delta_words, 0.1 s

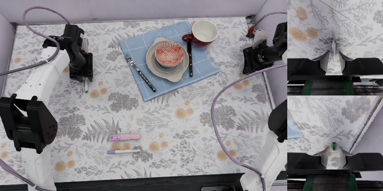R 455 722 360, -9 94 32, 95 -1 30, 37. L -241 731 321, -2 99 16, 100 0 8, 37. Camera 746, 0 95 32, 100 0 0

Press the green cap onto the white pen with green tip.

R left 1 down 9 near 2 tipaway 0 close 1 L down 3 near 1 tipaway 0 open 1
